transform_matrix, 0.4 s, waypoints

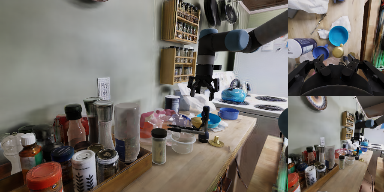R 397 29 167, 2 1 -100, -100 6 -2, 85. Camera 91 744 320, 68 -71 -20, -72 -69 1
matrix: -0.061 -0.998 0.018 0.397 -0.998 0.061 0.007 0.029 -0.008 -0.017 -1.000 0.167; gripper: 0.085

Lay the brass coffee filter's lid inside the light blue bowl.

matrix: -0.436 -0.900 0.000 0.390 -0.900 0.436 0.000 0.054 0.000 0.000 -1.000 0.091
